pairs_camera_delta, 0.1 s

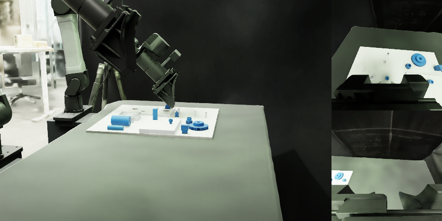R -80 -87 810, 74 67 3, -15 21 -97, 73. L 19 -22 1360, 71 70 10, -9 23 -97, 29. Camera 333, 0 -97 -22

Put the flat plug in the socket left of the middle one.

R: position x=+0 y=+0 z=+0 rotation rx=+0.0 ry=+0.0 rz=+0.1 | L: position x=+2 y=+0 z=-5 rotation rx=-0.1 ry=-0.2 rz=-0.7 grip=-1
